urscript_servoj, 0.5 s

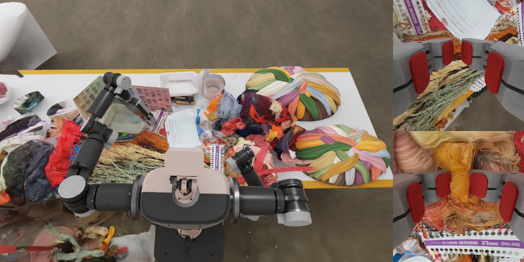R joints -96 105 -143 120 -33 -122 -47, 331 -327 72, 21 -11 -97, -96 18 -23, 13. L joints -164 -93 134 -34 -61 93 3, 495 228 253, -4 -33 -94, -54 -79 30, 18. Camera -170 -33 1473, 46 0 -89, 2 -100 1
servoj([-1.6736, 1.8293, -2.4954, 2.1007, -0.5696, -2.1219, -0.8123]) # right
rq_move(224) # right
servoj([-2.8676, -1.6216, 2.3390, -0.5911, -1.0585, 1.6238, 0.0522]) # left
rq_move(212) # left

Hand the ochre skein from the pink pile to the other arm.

servoj([-1.3467, 2.0135, -2.3203, 1.9241, -0.3904, -2.3595, -0.8566]) # right
rq_move(225) # right
servoj([-2.8677, -1.6190, 2.3423, -0.5890, -1.0644, 1.6162, 0.0493]) # left
rq_move(213) # left
